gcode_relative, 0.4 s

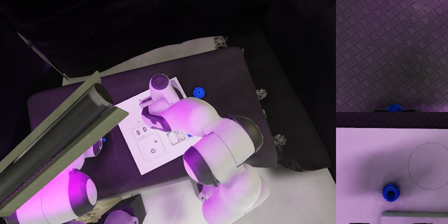R 497 -127 79, 0 2 -100, 14 -99 -2, 32. L 452 209 33, -3 0 -100, 17 -99 -1, 12. Camera 194 -61 1257, 20 -7 -98, -32 -95 0

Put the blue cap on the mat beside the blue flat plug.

T1 G91 G1 X0.0 Y-0.6 Z0.6 A0.0 B0.0 C0.0 S31.8
T2 G91 G1 X0.5 Y-0.7 Z-5.4 A-0.3 B0.0 C0.0 S0.0
